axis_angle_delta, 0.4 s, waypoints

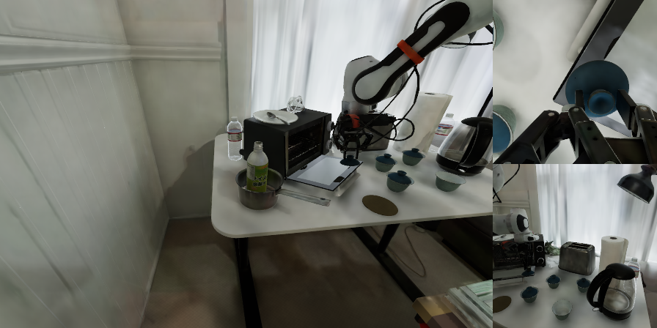R 551 160 82, -10 -13 -99, 41 90 -16, 35. Camera -75 690 433, 86 -16 -48, -17 -98 1

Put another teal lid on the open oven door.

position: 0.3 -3.6 3.8; rotation: -0.10 -0.73 -0.68 2.3; gripper: 8.4
